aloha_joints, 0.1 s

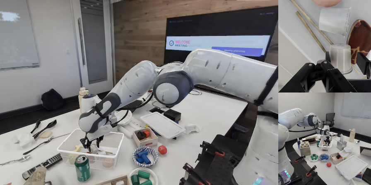R joints 23 76 -8 -60 9 138 18, 718 227 49, 4 0 -100, 7 100 0, 50. Camera 79 545 657, 63 -70 -35, -74 -68 3
[0.396, 1.334, -0.137, -1.045, 0.154, 2.413, 0.310, 0.56]

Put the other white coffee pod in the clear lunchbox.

[0.386, 1.344, -0.127, -1.020, 0.160, 2.393, 0.302, 0.61]
